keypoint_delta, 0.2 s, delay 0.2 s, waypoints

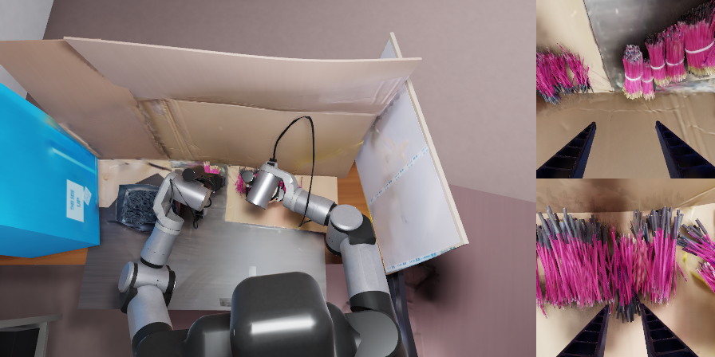R -4 1224 340, 4 97 24, 98 0 -18, 36. L -209 1131 383, 6 91 41, -99 1 13, 70. Camera 1261, -1 95 32, 100 1 0

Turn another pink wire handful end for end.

R501510500497500501506499499 L500500500496501501505501500
